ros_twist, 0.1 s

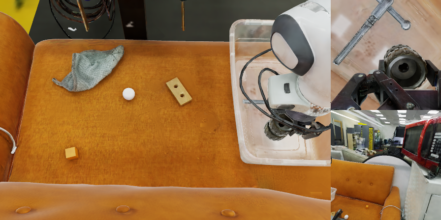R 493 409 62, -10 8 -99, 77 63 -2, 61. Camera 769 104 675, -45 0 -89, 0 100 0

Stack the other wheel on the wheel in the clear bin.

twist: {linear: {x: -0.001, y: -0.001, z: -0.006}, angular: {x: 0.00, y: 0.00, z: 0.00}}
gripper: {position: 0.035}
